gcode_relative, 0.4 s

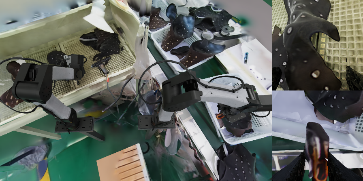R 6 -549 204, 10 -26 -96, -94 -35 -1, 35. L 341 296 103, 51 59 -62, 51 -79 -34, 93. Camera -174 -110 880, 42 -1 -91, -4 -100 0

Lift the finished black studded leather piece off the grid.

T1 G91 G1 X39.5 Y-17.8 Z14.7 A-2.5 B-0.9 C-1.5 S0.0
T2 G91 G1 X0.4 Y0.9 Z-5.2 A0.2 B0.1 C-0.3 S94.0
